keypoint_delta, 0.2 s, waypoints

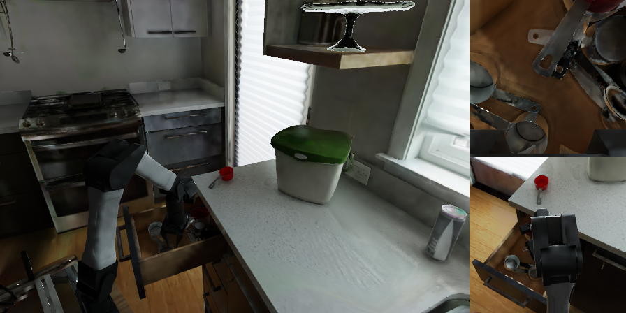R -215 710 737, -7 98 17, 99 9 -13, 29. Camera 603, 0 44 90, 100 -1 0

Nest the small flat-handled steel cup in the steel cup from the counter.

R499512503494499500503501497
